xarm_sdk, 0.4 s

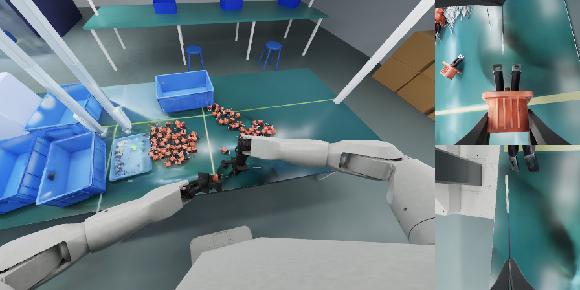R 435 -132 90, -34 21 -92, 94 6 -34, 1. L 435 4 98, 39 -63 -67, -79 14 -60, 32. Base. Head -12 57. Camera 170 45 852, 53 -12 -84, -20 -98 2
right.set_servo_cartesian([435.3, -131.8, 89.6, -159.8, -12.4, 89.4])
right.set_gripper_position(9)
left.set_servo_cartesian([435.0, 4.3, 97.6, -138.3, -26.1, -121.7])
left.set_gripper_position(300)
base.move(0.0, 0.0, 0.0)
head.move(-11.7, 57.4)

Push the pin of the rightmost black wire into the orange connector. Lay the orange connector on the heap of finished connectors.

right.set_servo_cartesian([462.2, -132.0, 96.3, -160.0, -12.5, 89.4])
right.set_gripper_position(0)
left.set_servo_cartesian([457.4, 3.7, 98.8, -138.0, -25.9, -121.9])
left.set_gripper_position(0)
